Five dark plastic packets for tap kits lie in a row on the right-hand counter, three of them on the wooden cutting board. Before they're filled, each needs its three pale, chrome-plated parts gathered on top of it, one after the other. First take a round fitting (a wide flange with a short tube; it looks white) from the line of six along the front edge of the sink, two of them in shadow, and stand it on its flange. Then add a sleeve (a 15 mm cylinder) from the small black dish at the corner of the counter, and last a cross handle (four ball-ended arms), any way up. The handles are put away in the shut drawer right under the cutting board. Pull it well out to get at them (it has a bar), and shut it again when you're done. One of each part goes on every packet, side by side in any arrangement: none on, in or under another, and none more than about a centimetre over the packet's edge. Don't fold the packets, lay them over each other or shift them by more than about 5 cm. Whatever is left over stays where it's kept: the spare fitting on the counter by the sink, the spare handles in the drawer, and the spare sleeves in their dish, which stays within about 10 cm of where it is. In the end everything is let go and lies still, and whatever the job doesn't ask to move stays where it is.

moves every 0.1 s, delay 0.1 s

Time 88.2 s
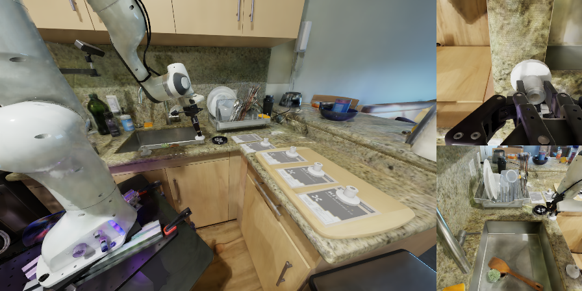C527 R474574426522597506479499598026e421444334

R549498517498498501490
R548498516498498501490
R549497515497498500490
R550497515497497500490
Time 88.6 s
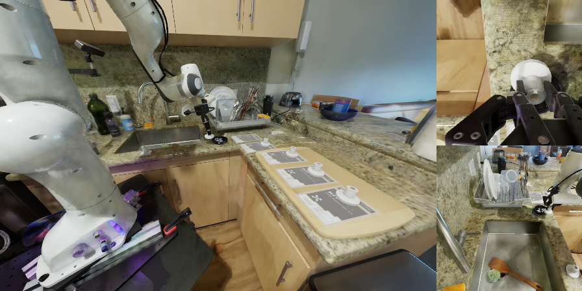C527 R488574430521597507479498598026e430446338

R549496515497497500490
R549496516497497500490
R550496516496497500490
R549497515496497500490
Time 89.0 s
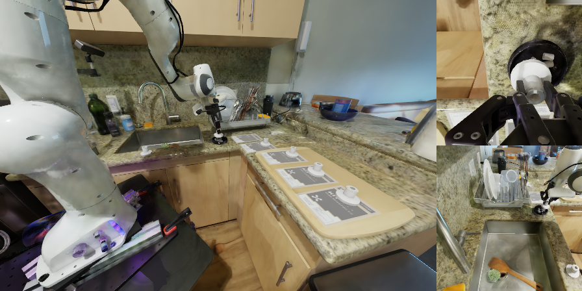C527 R502574434522597507479497598026e439450342

R549497516496498500490
R550497516497498501490
R549496516497497501490
R549496516497497500490
